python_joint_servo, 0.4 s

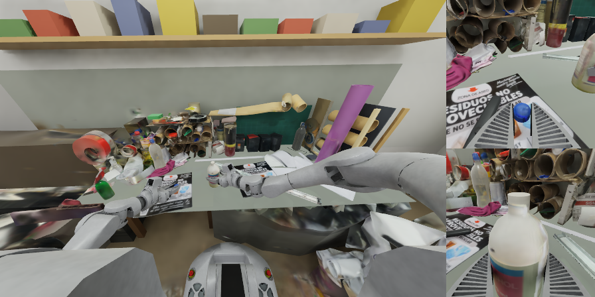R joints 0 -32 -121 -86 80 19 -17, 496 98 80, 65 64 -41, 70 -72 0, 90. L joints 93 34 -12 -110 -28 29 -18, 418 324 62, 83 -27 -49, -30 -95 2, 29. Base. Camera -122 25 651, 86 1 -51, 0 -100 -2
right.servo_j([0.009, -0.557, -2.119, -1.504, 1.404, 0.325, -0.301])
right.gripper.move(0.090)
left.servo_j([1.625, 0.596, -0.210, -1.918, -0.492, 0.500, -0.314])
left.gripper.move(0.029)
base.move(0.000, 0.000, 0.000)

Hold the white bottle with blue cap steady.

right.gripper.move(0.080)
left.servo_j([1.660, 0.604, -0.229, -1.895, -0.466, 0.458, -0.365])
left.gripper.move(0.000)
